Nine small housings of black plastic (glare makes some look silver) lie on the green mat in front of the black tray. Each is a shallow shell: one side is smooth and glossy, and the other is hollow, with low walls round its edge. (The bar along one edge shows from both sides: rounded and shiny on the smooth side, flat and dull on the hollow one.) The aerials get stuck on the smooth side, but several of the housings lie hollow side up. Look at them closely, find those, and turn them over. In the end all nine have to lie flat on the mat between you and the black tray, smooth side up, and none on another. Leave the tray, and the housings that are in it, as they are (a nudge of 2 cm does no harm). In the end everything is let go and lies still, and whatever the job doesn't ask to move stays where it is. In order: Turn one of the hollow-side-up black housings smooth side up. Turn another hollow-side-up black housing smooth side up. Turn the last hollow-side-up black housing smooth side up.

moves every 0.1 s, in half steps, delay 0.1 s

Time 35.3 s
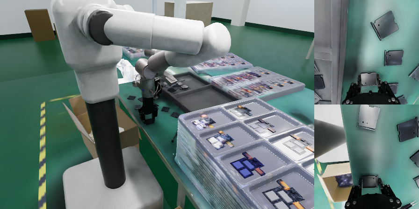C531 R488634434500600500592500540039e532527379 L495634489500600501425501434035e455528545

R504490503511498504490 L501500502500498500518
R505480506519498506490 L500498500500500500518
R528458515532496511490 L501490502500500500514e513462491
R547442532545492514490 L500484500e517450489
R570428543548494512490 L503478505487494500500
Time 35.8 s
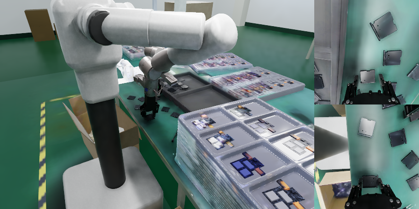C531 R491627439490597523589498545039e529521366 L495632489500600500426500433052e454524546

R577422551548496512490e440482369 L498480501471488501500
R575414557548496512490e438514383 L496468504457478503500e432472551
R565412559547498515490 L494452501448474503500e414474556
R544406558550496515490 L494436510447470501500
R534400559552494515490e469520460 L487430506444470503500
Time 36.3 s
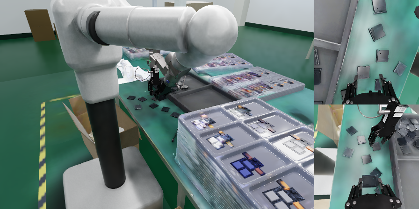C531 R504605454475575561587490548039e518517343 L494622487501592461438470427052e440518554

R507398555554492516490e473526469 L489420501444472503500
R485400550555494517490 L489416501445472502500
R461416544554492518490 L491410495445472501500
R451430542553492516490 L490410494444470503500
R451458535544492516490 L492414488444472503500e417526508
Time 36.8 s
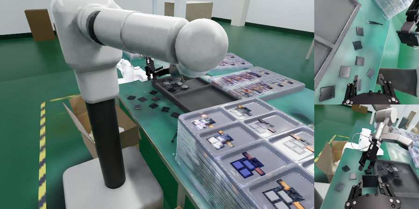C531 R499579468461531587585477547039e516522340 L491600485513561422457433440052e417519562

R453478532534492515490 L493418486444472503500e426530503
R469494527523494511490 L496424478442472504500
R478500522517496507490 L497432475444474503500
R490504512509498505490 L501448470449476505500
R495504503 L505462469452478506500
